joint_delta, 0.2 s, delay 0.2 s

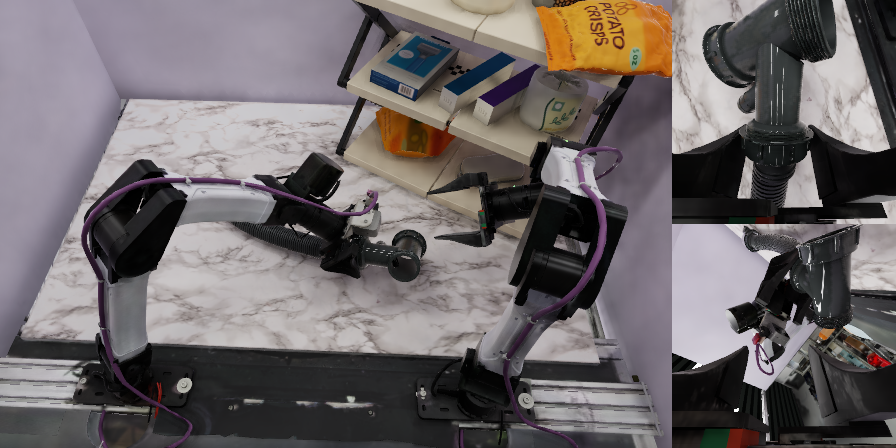R joints -21 94 71 -84 -60 26, 256 -230 207, 15 87 -48, -77 -20 -60, 74. L joints -47 111 72 -10 42 40, 247 -98 74, -16 -81 -57, -97 22 -4, 67. Camera -261 -67 871, 59 2 -81, 4 -100 0

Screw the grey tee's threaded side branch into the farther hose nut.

R490506505441515470501 L438499378698283569459
